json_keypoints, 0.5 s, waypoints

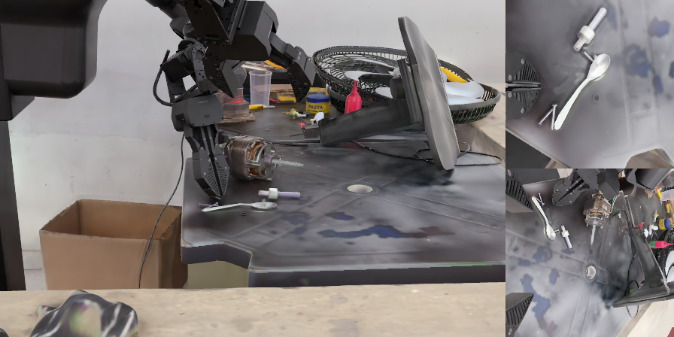R 327 -295 232, 30 64 -71, 91 -42 0, 96. L 252 -68 11, 22 -28 -94, -78 -62 0, 6. Camera 232 -1278 428, 7 95 -30, 100 -7 0
{"right": {"points": [290.9, -371.7, 316.9, 274.6, -270.3, 232.0, 379.5, -319.2, 232.4]}, "left": {"points": [225.5, -34.7, 122.8, 241.7, -76.1, 10.6, 262.0, -59.9, 10.5]}}

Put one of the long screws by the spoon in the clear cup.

{"right": {"points": [290.7, -371.6, 316.9, 274.3, -270.2, 231.9, 379.7, -319.5, 232.3]}, "left": {"points": [225.4, -34.0, 148.5, 243.9, -73.6, 36.3, 259.6, -61.1, 36.3]}}
